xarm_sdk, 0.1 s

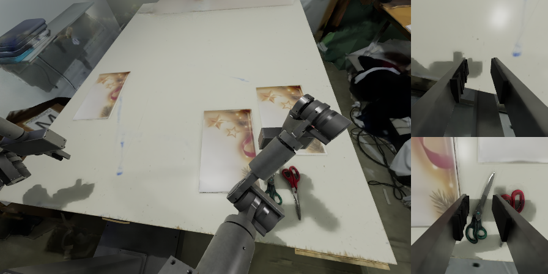R 508 -740 126, 0 0 -100, 9 -100 0, 27. L 382 165 204, 0 0 -100, 27 -96 0, 27. Camera 179 -565 776, 51 17 -84, 14 -98 -12
right.set_servo_cartesian([508.0, -739.6, 125.6, 180.0, 0.2, 5.0])
right.set_gripper_position(243)
left.set_servo_cartesian([381.7, 164.8, 203.8, -179.8, -0.1, 15.8])
left.set_gripper_position(242)

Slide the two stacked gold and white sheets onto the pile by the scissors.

finish()
